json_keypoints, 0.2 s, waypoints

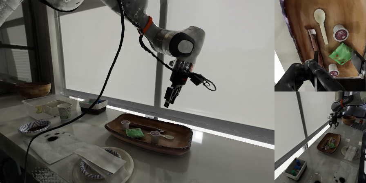R 632 -288 210, 2 26 -96, -100 8 0, 62. Camera 1 -468 407, 85 49 -21, 50 -86 3
{"arm": {"points": [629.7, -320.1, 325.8, 673.1, -291.6, 210.1, 591.8, -285.0, 210.1]}}

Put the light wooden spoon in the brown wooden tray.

{"arm": {"points": [632.1, -321.1, 326.7, 675.6, -292.9, 210.9, 593.8, -285.9, 211.0]}}
